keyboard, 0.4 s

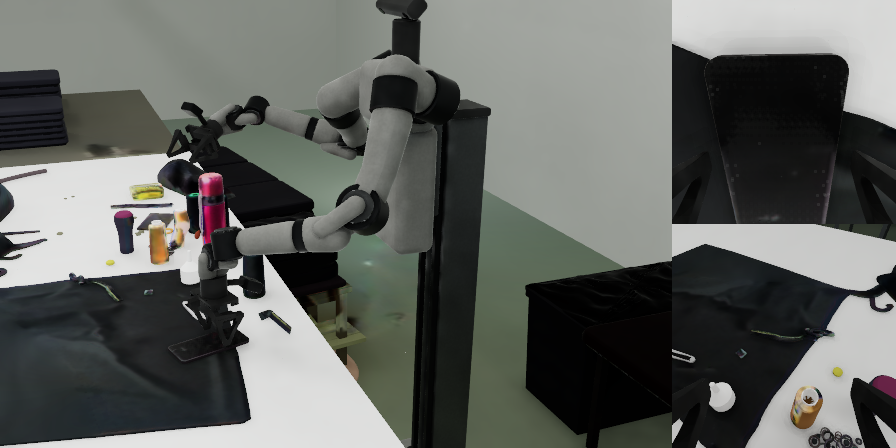R -406 532 1977, -58 42 -70, -77 0 64, 89. L -257 791 1486, 0 100 -2, 58 -2 -81, 89. Base. Camera 824, 0 34 94, 100 0 0

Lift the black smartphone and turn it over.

L> a2 f9 s1
